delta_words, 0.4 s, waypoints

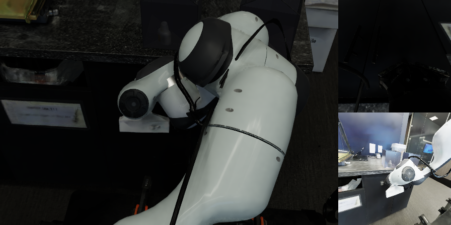R -79 1004 922, 3 67 74, -100 1 3, 0. Camera 1245, -1 77 64, 100 1 0

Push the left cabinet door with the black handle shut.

R left 2 up 13 away 4 tipaway 0 close 1
